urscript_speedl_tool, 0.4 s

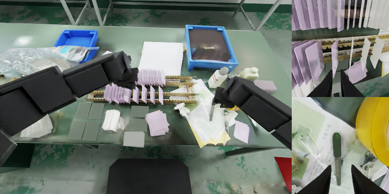R 355 575 287, -2 100 3, 93 3 -38, 35. L -60 499 338, 25 97 -1, 97 -25 -3, 13. Base. Camera 618, 0 87 50, 100 0 0

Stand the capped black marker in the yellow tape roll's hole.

speedl(in_tool([-0.006, 0.007, 0.038, -0.01, -0.01, 0.02]), a=5) # right
rq_move(165) # right
speedl(in_tool([0.000, 0.000, 0.000, 0.00, 0.00, 0.00]), a=5) # left
rq_move(219) # left
set_base([0.000, 0.000, 0.000])
